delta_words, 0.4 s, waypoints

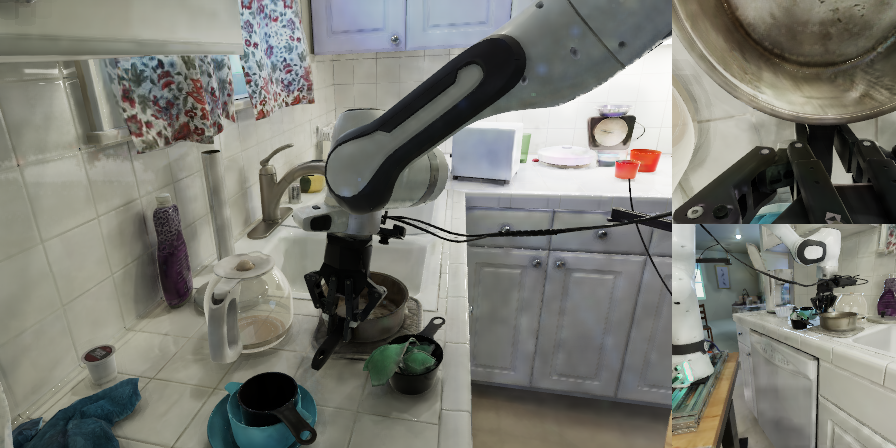R -14 412 606, -15 98 -14, 90 7 -44, 21. Camera 464, -2 35 94, 100 5 0

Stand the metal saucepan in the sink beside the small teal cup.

R right 4 up 20 away 9 cw 1 close 20
